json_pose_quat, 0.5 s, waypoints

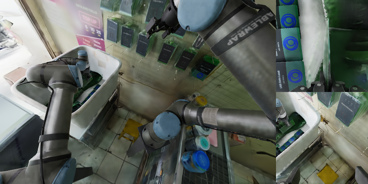R 370 -353 435, 48 3 -88, 2 -100 -2, 88. L 794 41 -243, -11 11 -99, 72 70 0, 9. Camera -59 -40 663, 49 -36 -80, -37 -91 19
{"right": {"position": [0.370, -0.353, 0.435], "rotation": [0.011, -0.969, -0.010, -0.247], "gripper": 0.088}, "left": {"position": [0.794, 0.041, -0.243], "rotation": [0.071, -0.389, -0.918, -0.030], "gripper": 0.009}}

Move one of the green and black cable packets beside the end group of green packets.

{"right": {"rotation": [0.010, -0.969, -0.011, -0.246]}, "left": {"position": [0.793, 0.042, -0.245], "rotation": [0.070, -0.390, -0.918, -0.030], "gripper": 0.024}}
